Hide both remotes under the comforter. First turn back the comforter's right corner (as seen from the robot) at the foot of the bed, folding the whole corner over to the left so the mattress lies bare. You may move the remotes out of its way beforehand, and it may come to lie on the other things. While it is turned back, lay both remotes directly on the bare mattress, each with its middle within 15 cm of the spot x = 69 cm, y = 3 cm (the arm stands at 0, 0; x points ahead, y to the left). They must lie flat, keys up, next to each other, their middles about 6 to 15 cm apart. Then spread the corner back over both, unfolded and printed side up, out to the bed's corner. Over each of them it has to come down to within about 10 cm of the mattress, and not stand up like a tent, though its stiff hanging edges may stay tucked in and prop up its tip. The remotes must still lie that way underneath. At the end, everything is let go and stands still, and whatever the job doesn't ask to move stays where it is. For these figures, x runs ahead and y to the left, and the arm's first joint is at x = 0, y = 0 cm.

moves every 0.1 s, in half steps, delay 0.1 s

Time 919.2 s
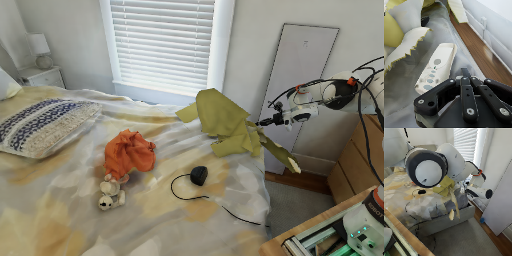C534 R608677527419550532549527583000e647573412

hold
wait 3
R493500497
R486500492
R479500489
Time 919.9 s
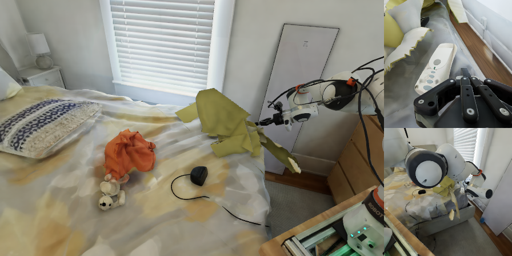C534 R607677527419550532549527583000e647573412

R475500487
R474500485
R474498485
R476494484
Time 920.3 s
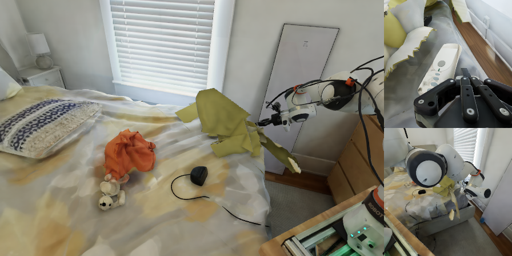C534 R604678526419550530548528583000e646573412

R475492487
R476492484503504498500
R473492484503504498500
R473492484503506498500
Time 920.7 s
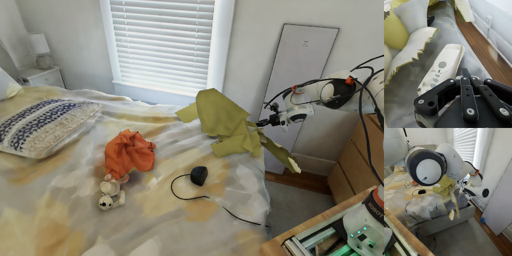C534 R601678525419550529547528583000e645572412

R476492484504506500500
R480492484504504500500
R483492485504504500500
R483492485503504498500
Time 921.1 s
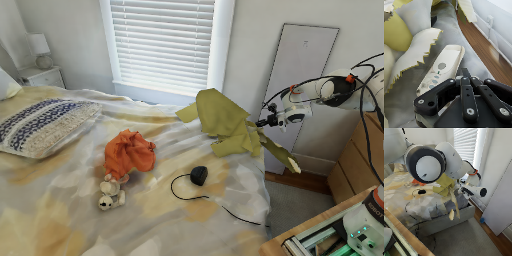C534 R598678523419550529547529583000e644570412

R483492487503506498500
R485492488503504498500
R489492490506504499500
R495492492506504499500
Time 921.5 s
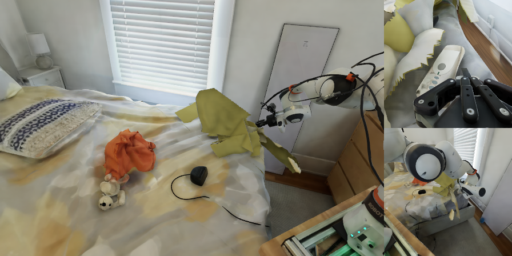C534 R596678523419550529548529583000e643569412

R497492492504506500500
R497492492503506498500
R497492492503504498500
R496492490
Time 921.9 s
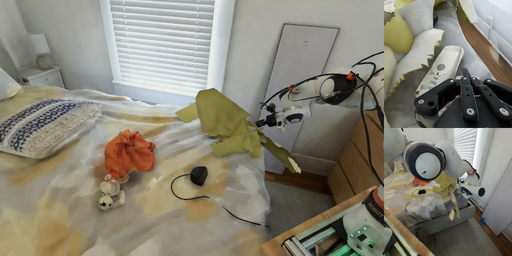C534 R596678523419550531548527583000e643568412

R499498487
R499506484
R500510486
R499508491
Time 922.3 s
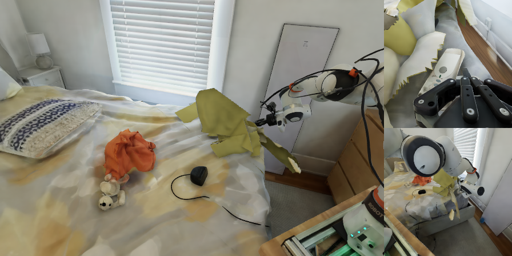C534 R595676522420551532549526583000e643565412

R501506497
hold
R500498504
R500498504
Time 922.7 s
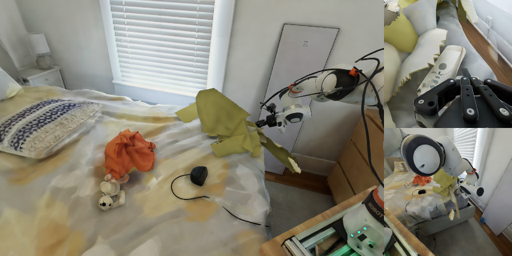C534 R595677521420551531549527583000e643564412

R500498504
R500500504
R500500504
R500500504
R499500503
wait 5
R497502502510488501500
R495502503520476502500
R492504503526466500500
R493510500529462501500
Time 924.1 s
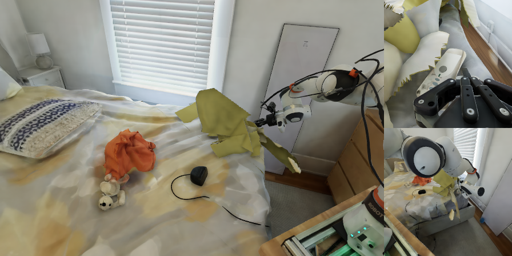C534 R594675522418548530544522587000e643566412

R491514496521472499500
R486516492513482499500
R481514488506490499500
R475510487503492498500
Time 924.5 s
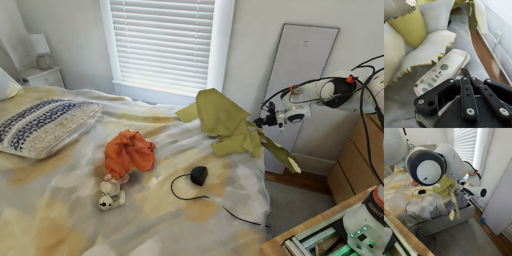C534 R593676522414545525534513593000e644572412

R472506485501494497500
R469506481501494497500
R473508479
R476508480
